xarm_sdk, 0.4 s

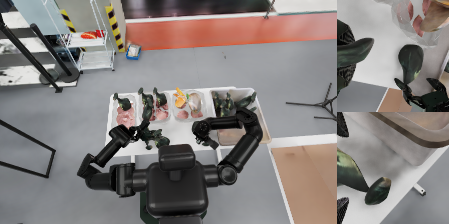R 364 -273 84, 30 -34 -89, -60 66 -46, 95. L 358 70 137, 12 -78 -62, -90 -35 26, 25. Camera -132 31 1374, 49 -2 -87, -5 -100 -1
right.set_servo_cartesian([363.7, -273.4, 84.2, -152.9, -0.4, -137.6])
right.set_gripper_position(850)
left.set_servo_cartesian([358.3, 70.3, 136.9, 156.8, -47.9, -51.2])
left.set_gripper_position(228)

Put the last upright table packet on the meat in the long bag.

right.set_servo_cartesian([363.7, -273.6, 84.2, -152.9, -0.4, -137.6])
left.set_servo_cartesian([380.6, 77.3, 206.1, 156.8, -47.6, -51.0])
left.set_gripper_position(0)
